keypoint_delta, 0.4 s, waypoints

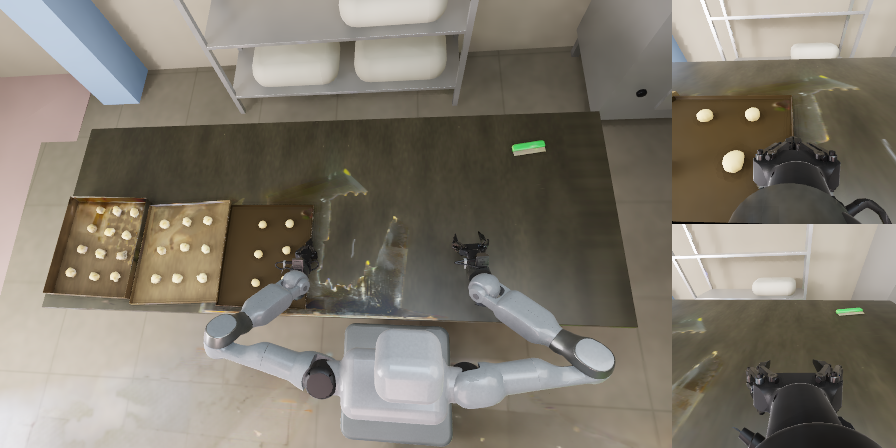R 279 1616 527, -4 57 82, 100 0 4, 88. L -352 1716 562, 5 58 81, 100 -1 -6, 3. Camera 1725, -13 93 34, 99 14 0

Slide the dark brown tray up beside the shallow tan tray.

R500500500495499500504499501 L499500500517499499483500501
